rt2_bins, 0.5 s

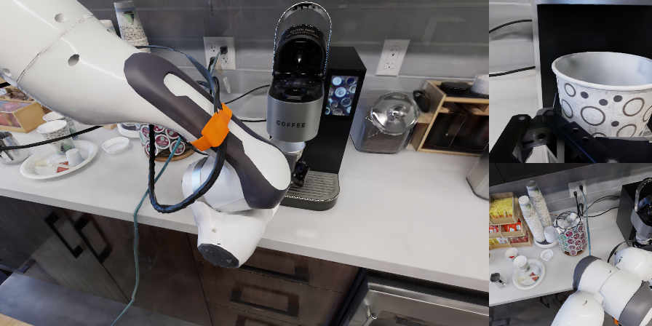R 577 -564 119, 98 -18 -7, -18 -98 1, 77. Camera 56 -606 483, 76 23 -60, 27 -96 -3

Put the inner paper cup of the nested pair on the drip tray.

0 128 128 127 128 128 128 35
